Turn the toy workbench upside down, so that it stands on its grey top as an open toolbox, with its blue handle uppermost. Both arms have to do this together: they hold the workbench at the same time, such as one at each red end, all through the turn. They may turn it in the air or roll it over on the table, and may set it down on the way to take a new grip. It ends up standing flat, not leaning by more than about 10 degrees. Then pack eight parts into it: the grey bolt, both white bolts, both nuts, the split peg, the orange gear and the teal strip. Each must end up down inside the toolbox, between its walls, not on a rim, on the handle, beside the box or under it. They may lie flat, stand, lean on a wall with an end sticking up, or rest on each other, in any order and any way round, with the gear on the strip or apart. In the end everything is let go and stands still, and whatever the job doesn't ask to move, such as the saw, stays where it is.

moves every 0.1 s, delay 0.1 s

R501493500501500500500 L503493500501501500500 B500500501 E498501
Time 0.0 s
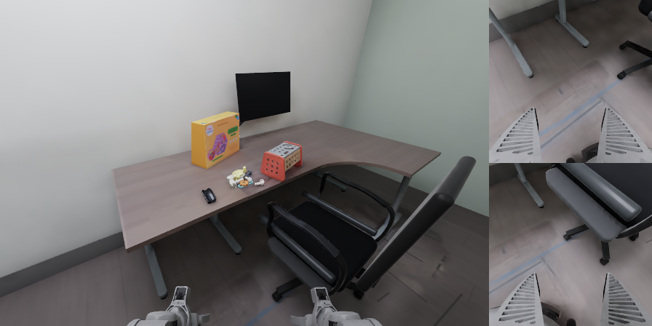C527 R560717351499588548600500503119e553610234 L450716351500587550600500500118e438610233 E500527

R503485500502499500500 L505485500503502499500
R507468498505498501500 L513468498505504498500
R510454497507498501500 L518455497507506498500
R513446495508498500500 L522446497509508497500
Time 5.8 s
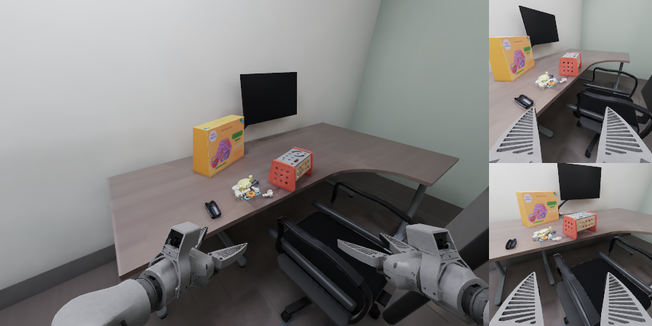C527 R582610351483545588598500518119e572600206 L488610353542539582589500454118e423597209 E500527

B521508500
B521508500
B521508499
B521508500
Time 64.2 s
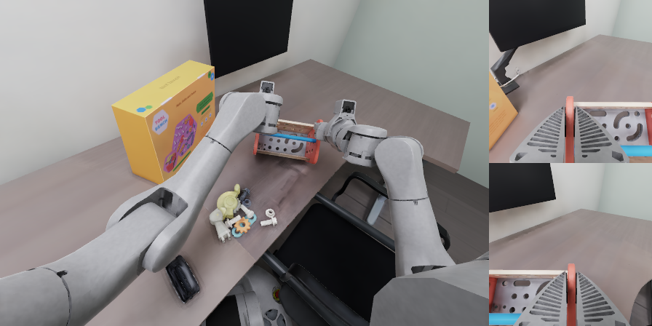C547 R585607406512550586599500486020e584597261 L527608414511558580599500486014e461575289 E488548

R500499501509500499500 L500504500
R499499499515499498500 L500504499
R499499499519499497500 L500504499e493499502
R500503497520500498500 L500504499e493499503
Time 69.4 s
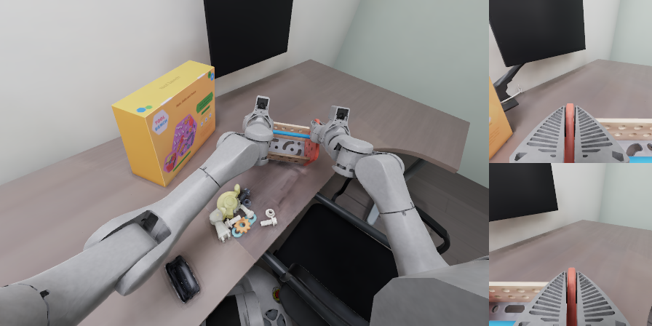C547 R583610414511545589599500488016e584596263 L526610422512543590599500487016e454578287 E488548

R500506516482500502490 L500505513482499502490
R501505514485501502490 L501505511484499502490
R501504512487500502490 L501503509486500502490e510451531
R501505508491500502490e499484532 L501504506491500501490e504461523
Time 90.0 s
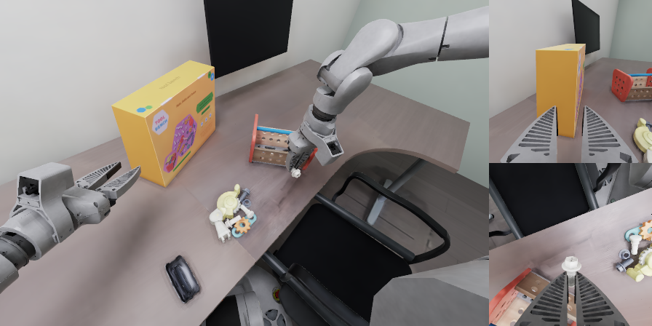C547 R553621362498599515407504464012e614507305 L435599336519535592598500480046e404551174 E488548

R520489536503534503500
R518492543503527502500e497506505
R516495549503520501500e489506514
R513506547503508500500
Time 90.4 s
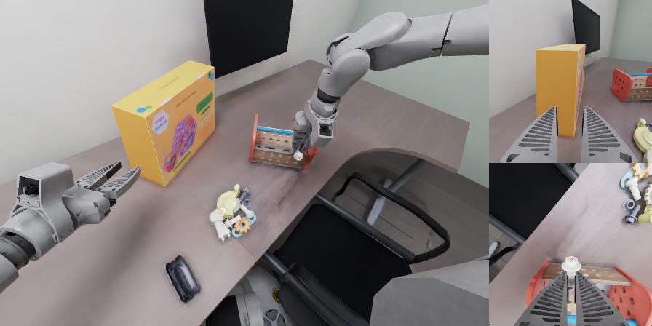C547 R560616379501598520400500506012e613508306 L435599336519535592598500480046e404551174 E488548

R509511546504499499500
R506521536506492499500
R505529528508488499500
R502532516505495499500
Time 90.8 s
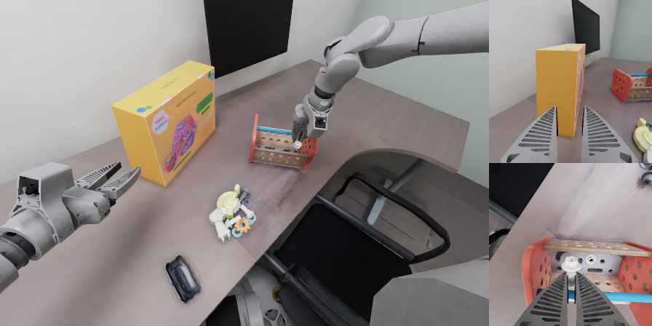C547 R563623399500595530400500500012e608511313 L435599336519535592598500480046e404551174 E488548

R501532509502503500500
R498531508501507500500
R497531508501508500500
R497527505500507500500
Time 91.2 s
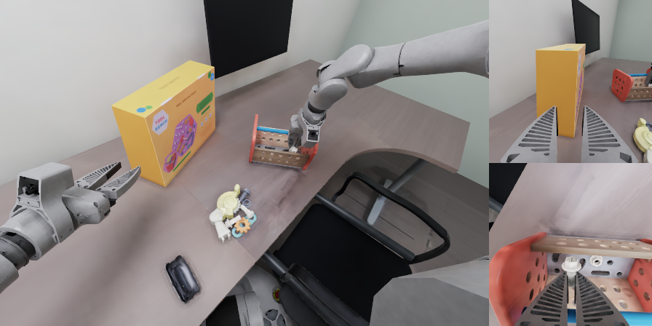C547 R563635403503594533400500508012e606517315 L435599336519535592598500480046e404551174 E488548

R499523503500506500500
R499512502500504500517e497512503
R499504500500501500517e500508500
R502503498499500500511
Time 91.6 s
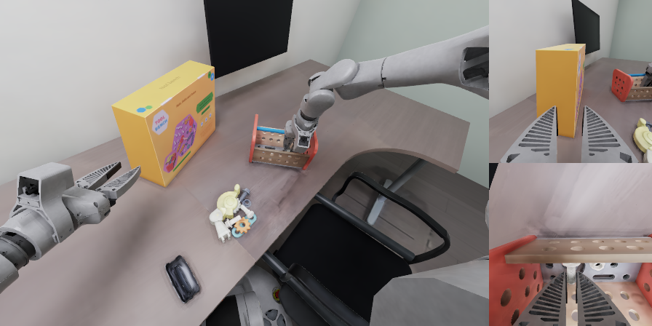C547 R562640404504594533401500513021e604521317 L435599336519535592598500480046e404551174 E488548

R502502498
hold
hold
hold
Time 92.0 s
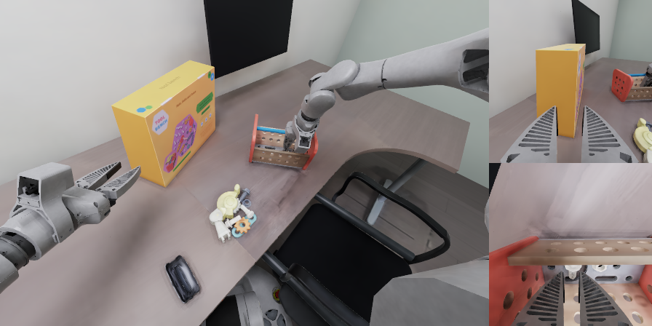C547 R563641404504595532401500513027e605521316 L435599336519535592598500480046e404551174 E488548

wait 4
R500491498500498500500
R501482495500495500500
R504468492499493499500
R505460488498492499500
R503456481496497500500
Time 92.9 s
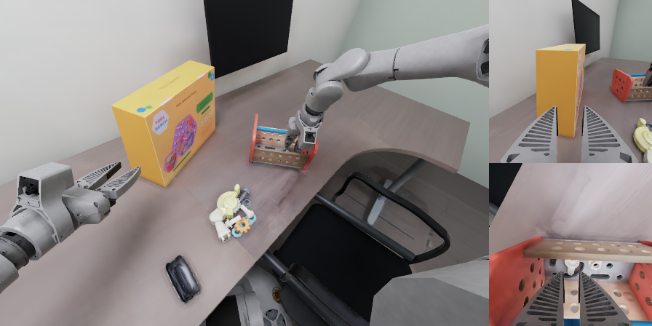C547 R562632401502595530400500506027e607517314 L435599336519535592598500480046e404551174 E488548

R501458473494504500500
R495469457493505500500
R492481446494504500500
R478497445495498500505e513505486
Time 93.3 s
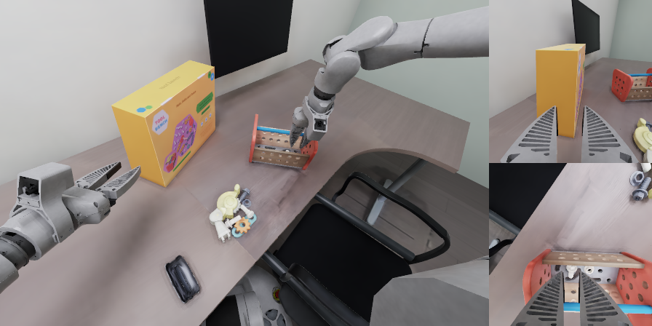C547 R560618383503598520400501509027e611511310 L435599336519535592598500480046e404551174 E488548

R465509449495493500505e504507497
R456521452493489500507
R451524457493487499505
R447525459493487499507
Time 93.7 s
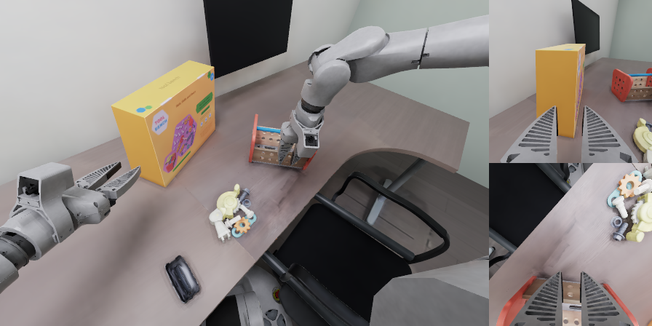C547 R546622366501599514400501498033e610512310 L435599336519535592598500480046e404551174 E488548

R447526458493487499506
R450525460493487499507
R452524461493487499505
R465518472495491499500
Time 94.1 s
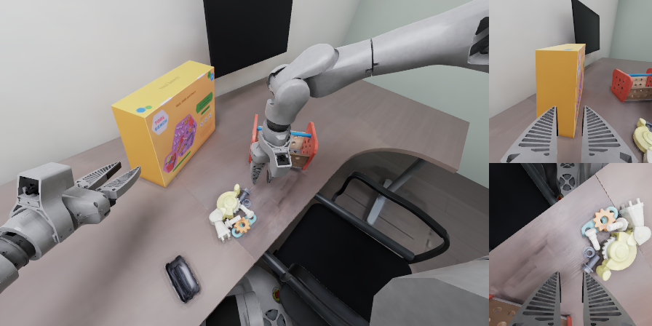C547 R525631350499600504402500480041e598513321 L435599336519535592598500480046e404551174 E488548

R478513481497495499500
R490506492
R497502498
hold
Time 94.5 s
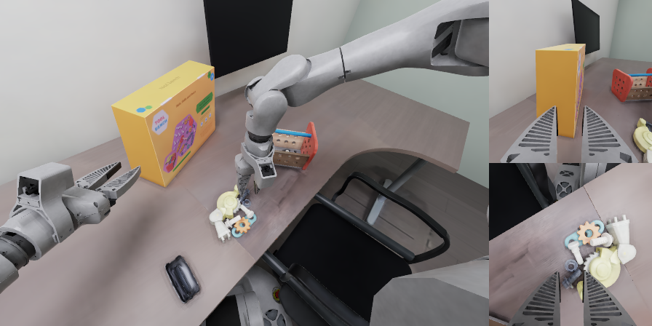C547 R517636344500600500404500473042e590516325 L435599336519535592598500480046e404551174 E488548

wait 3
R500508499
R500517499
R501525499
R503529499
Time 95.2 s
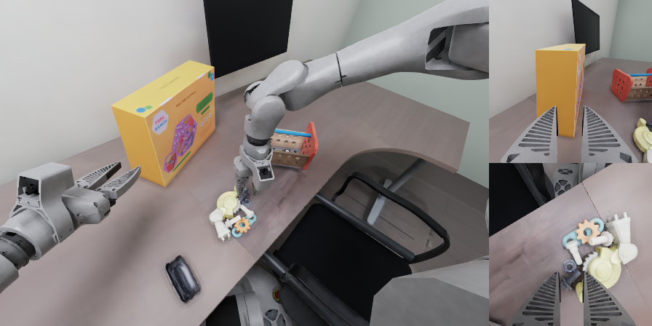C547 R516641344500600500404500473042e589518326 L435599336519535592598500480046e404551174 E488548

R504526498
R504522498
R503517499
R503514499
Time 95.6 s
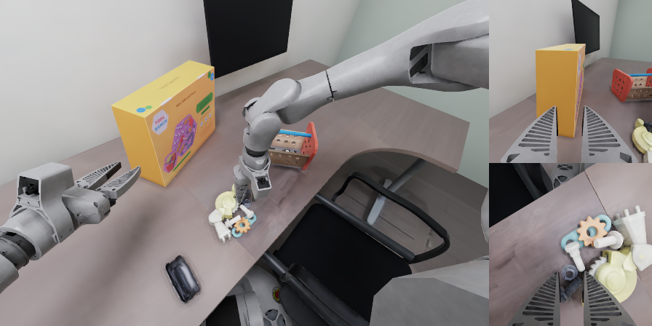C547 R516648343499600500404499473042e588522327 L435599336519535592598500480046e404551174 E488548

R504509500500499499495
R503504500500499499495
R503502500500499499490
R503502499500499500490
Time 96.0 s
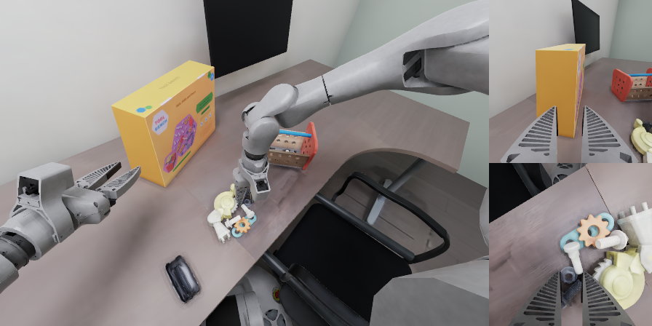C547 R516651344500600500404500473034e587524327 L435599336519535592598500480046e404551174 E488548

R504502499500500500490
R504502498500500499490
R503501498500500499490
R502501499500500500490
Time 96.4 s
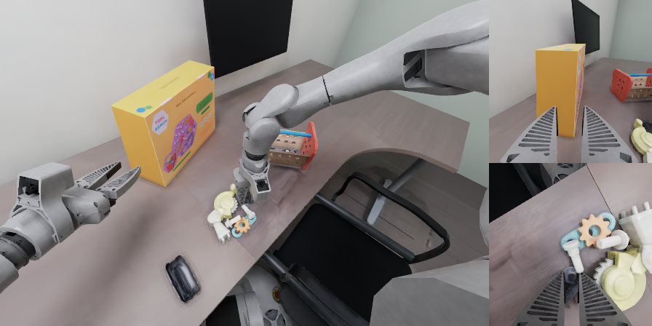C547 R516651344500600500404500473023e587524327 L435599336519535592598500480046e404551174 E488548

R502501499499500500495
R502501499499500500495
R502501499500500500495
R501501499500500499505
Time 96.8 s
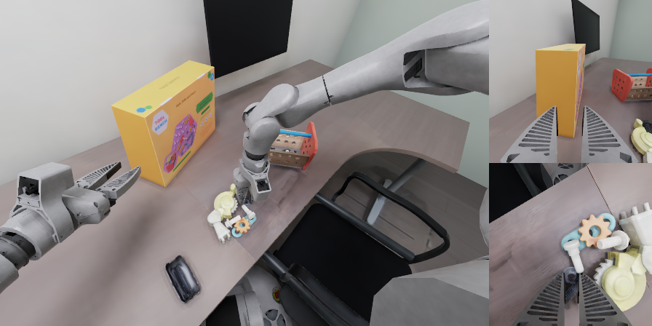C547 R516651344500600500404500473023e587524327 L435599336519535592598500480046e404551174 E488548

hold
hold
hold
hold
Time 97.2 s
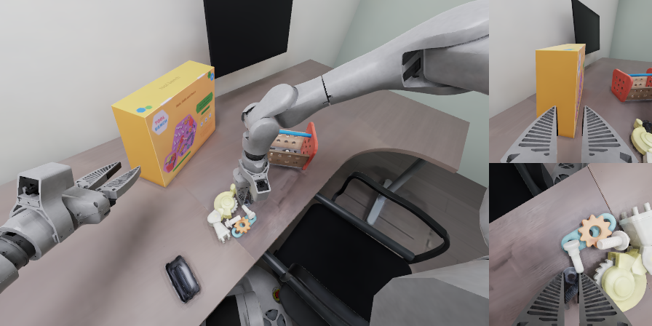C548 R516657343500600500404500472023e586529326 L434605335518535592598500480046e403557173 E488548

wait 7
R502494499
R502486499
R501476500
R499469502500500501505
R500459508502501501500
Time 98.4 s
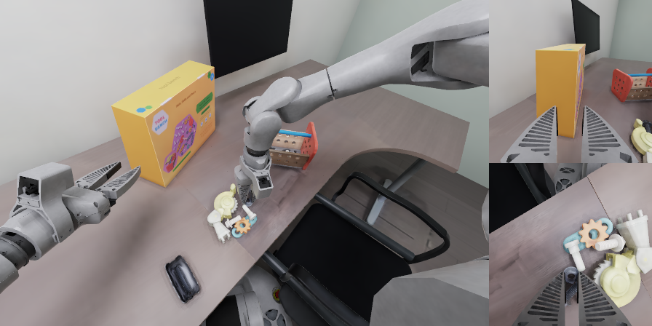C548 R517651342501600499404501473021e588526326 L434605335518535592598500480046e403557173 E488548

R504452513504503501500
R514459532512509502500
R525469549518514502500
R531474554520517502500
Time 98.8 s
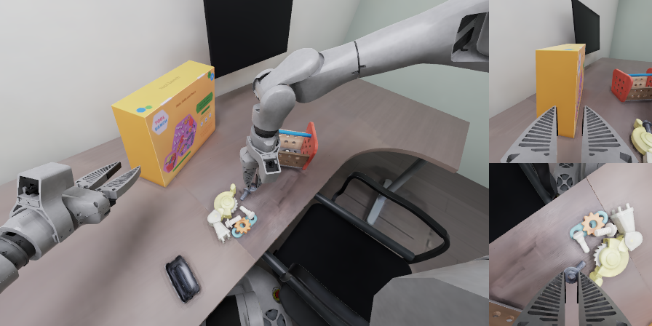C547 R522630351500600510402502481021e596513322 L435599336519535592598500480046e404551174 E488548

R531474554520517502500
R530475553519517503500
R529476553518516503500
R520484553510511502500
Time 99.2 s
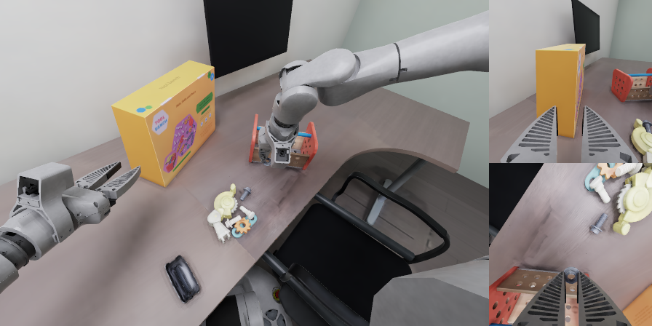C547 R534621373503593536400502504021e606512315 L435599336519535592598500480046e404551174 E488548

R510491553503505501500
R504503549
R503515541499499500500
R502526529
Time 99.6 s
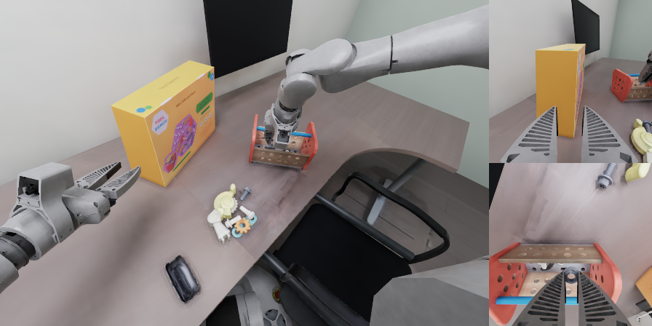C547 R539620393505591541401500511021e604513316 L435599336519535592598500480046e404551174 E488548

R501532520499498500500
R501533513
R502531510498501500500
R502525507
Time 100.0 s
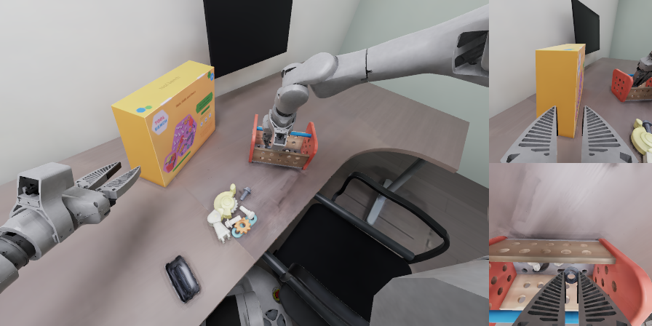C547 R540632401504592540400500510021e599517321 L435599336519535592598500480046e404551174 E488548

R499520505498501500500
R498510503499501501516
R497502501500500501516
R497499501500500501511
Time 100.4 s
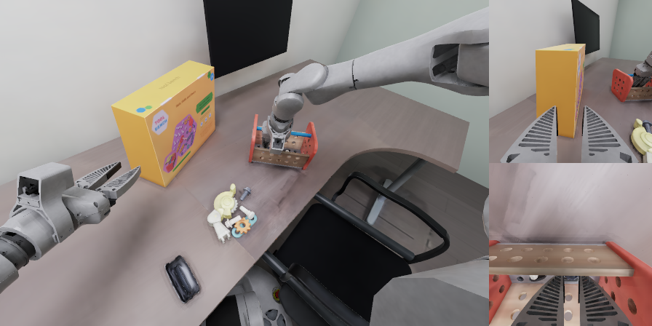C547 R541639403505592538401501511030e596521323 L435599336519535592598500480046e404551174 E488548

R498498501
R498498501
R498498502
R498499501
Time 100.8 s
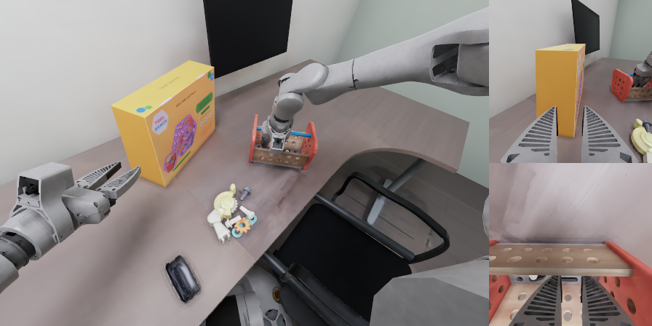C547 R540639403504592538401500511036e596521323 L435599336519535592598500480046e404551174 E488548

hold
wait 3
R500492498
R499485496501499500500
R498472491502498499500
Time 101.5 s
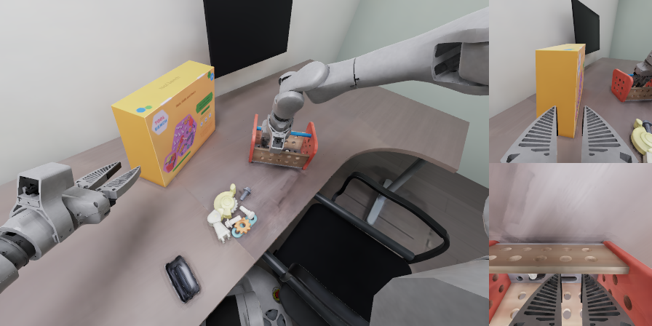C547 R540636402504593538401500511036e597519322 L435599336519535592598500480046e404551174 E488548

R499464488503499499500
R500460480503501499500
R500461471
R496476456502499500500
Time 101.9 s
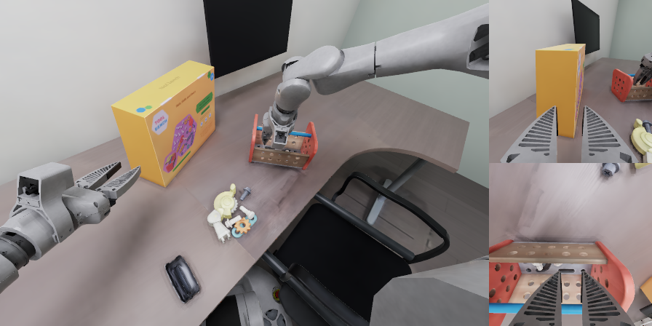C547 R539623395505591540401500510036e602515318 L435599336519535592598500480046e404551174 E488548

R495489446502497500500
R489503442501489500500
R484511444501481500500
R480517443500476501500
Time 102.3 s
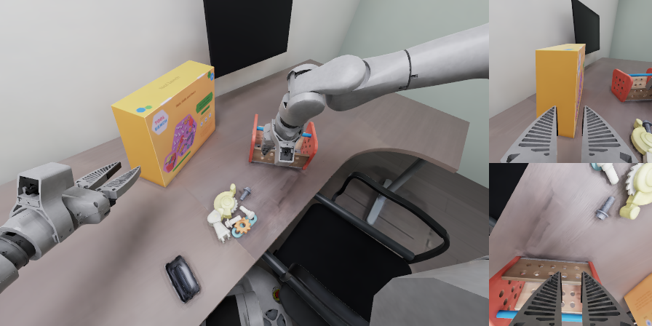C547 R534622370499591542400501495036e611514309 L435599336519535592598500480046e404551174 E488548

R478519443500473501500
R478519443500472500500
R477520443499472500500
R479519446499474500500
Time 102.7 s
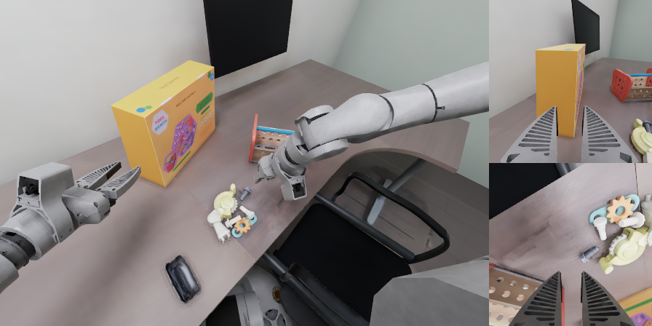C547 R525630348481590539410500456036e617517303 L435599336519535592598500480046e404551174 E488548

R482519448499476500500e504511494
R487514462499483500500e502509497
R493511473499489499500
R497506486500494499500
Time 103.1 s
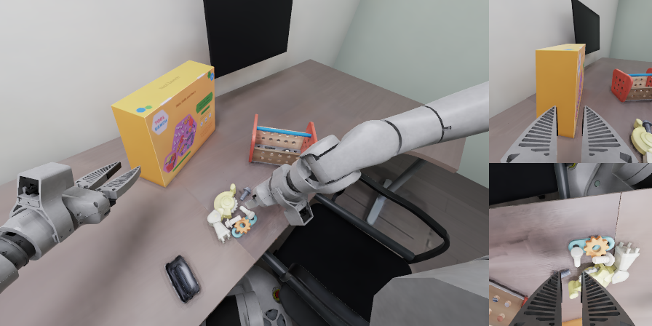C547 R519635333472590533424500435036e618520301 L435599336519535592598500480046e404551174 E488548

R500504493
R500502497
R501502497
R501501498
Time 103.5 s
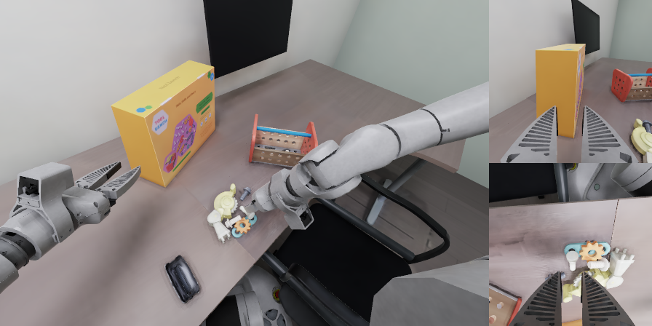C547 R519636332472591532425500434036e618520302 L435599336519535592598500480046e404551174 E488548

hold
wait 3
R498508502500499500495
R496515505500497500495
R493521508500498500494
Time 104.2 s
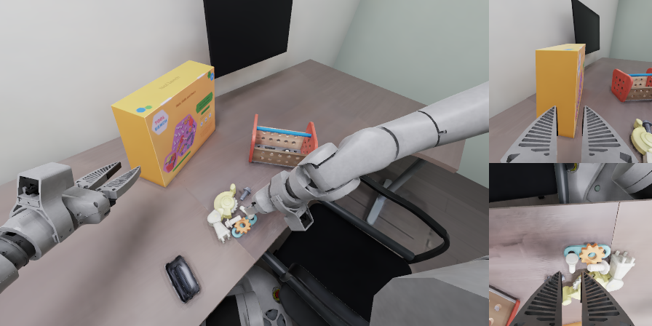C547 R518639332472591531427500432031e616521304 L435599336519535592598500480046e404551174 E488548

R492525510
R492523506
R493518504
R494513504
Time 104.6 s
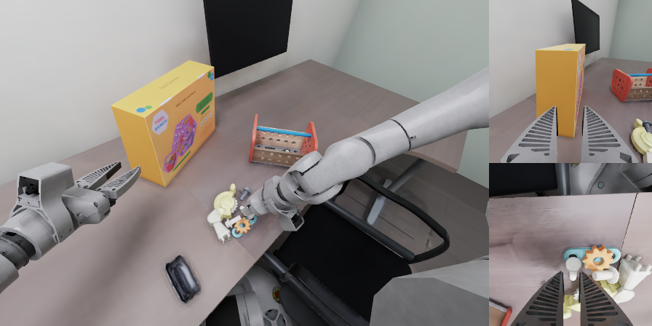C547 R516647335472591531427501432028e612524309 L435599336519535592598500480046e404551174 E488548

R495511505
R496506504500500501495
R497501502500500501495
R498499502500500501490
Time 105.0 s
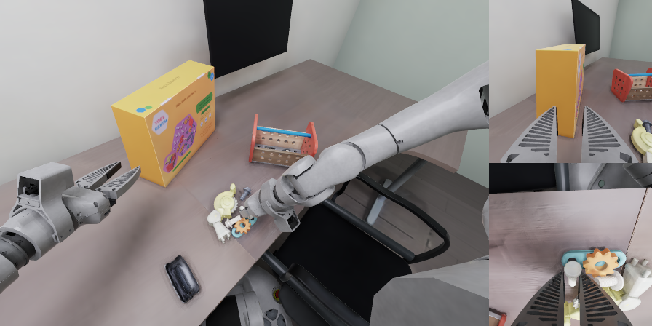C547 R515650335472591530427500431023e610525311 L435599336519535592598500480046e404551174 E488548

R498499503500500501490
R499499503500500500491
R500499503501501500493
R499499502500501500494
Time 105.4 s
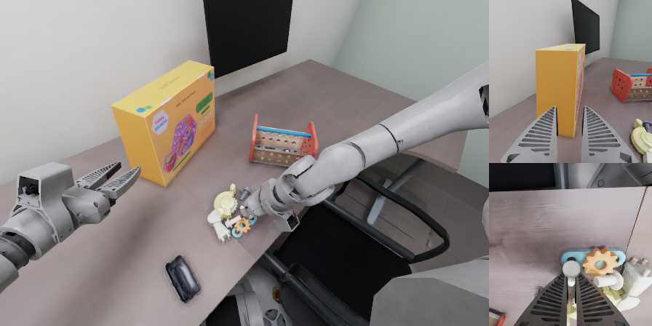C547 R515650336471591531427500431013e610525311 L435599336519535592598500480046e404551174 E488548

R498500500500500501495
R499500500500500500505
hold
hold
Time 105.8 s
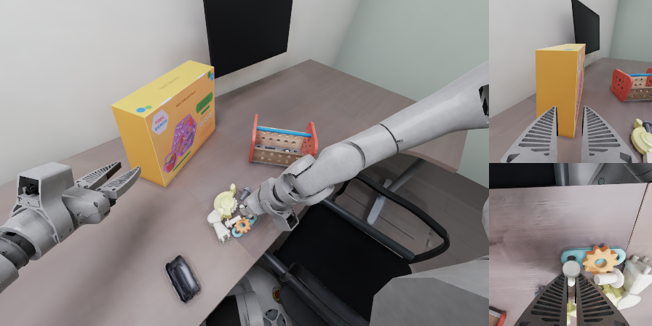C547 R514650336471591531427500432013e610525311 L435599336519535592598500480046e404551174 E488548

hold
hold
R501492500
R501485499
R502476498
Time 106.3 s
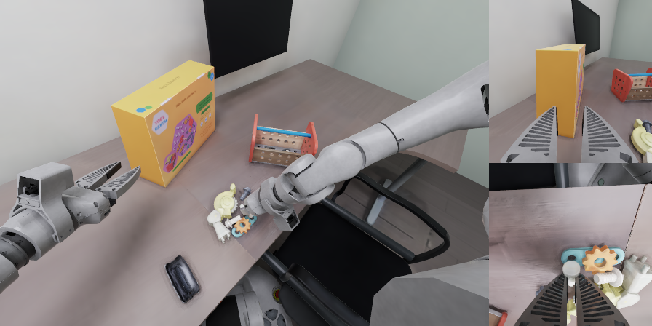C547 R514648336471591531427500432013e611524310 L435599336519535592598500480046e404551174 E488548

R504471497
R508462504499504500500
R512456511499508500500
R522464533498518499500
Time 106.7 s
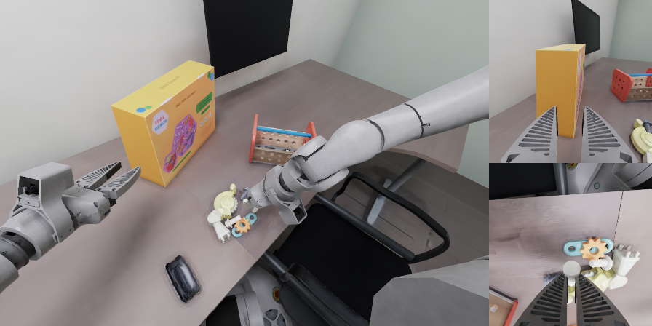C547 R518634336474592530423499436013e614518306 L435599336519535592598500480046e404551174 E488548

R530475549496527499500
R534480558497531498500e499496501
R535481557496532498500e495497506
R536485553495532498500
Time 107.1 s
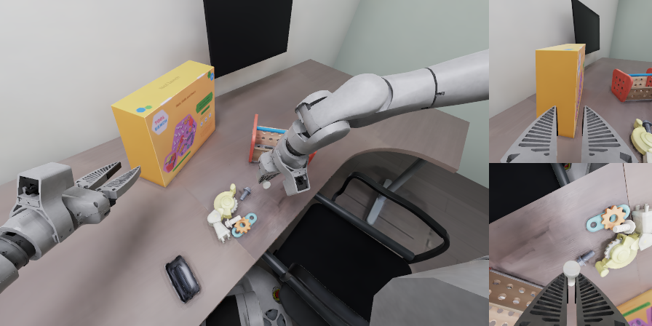C547 R529626354487594532405498468013e615515305 L435599336519535592598500480046e404551174 E488548

R536485554495531498500
R531487554495527498500
R526489555496523498500
R515497554497513498500
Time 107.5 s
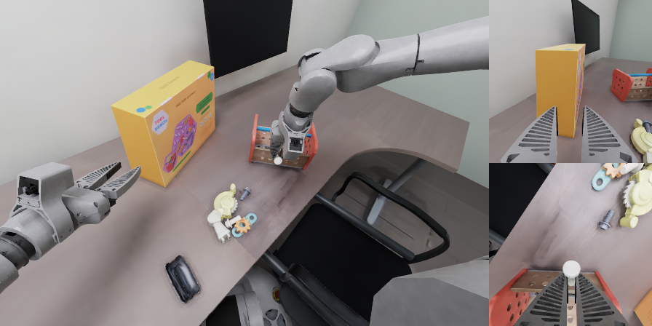C547 R543619378503597525401499515013e608512312 L435599336519535592598500480046e404551174 E488548

R506503553497505499500
R501513546500497500500
R501520539504490499500
R502526527505491498500
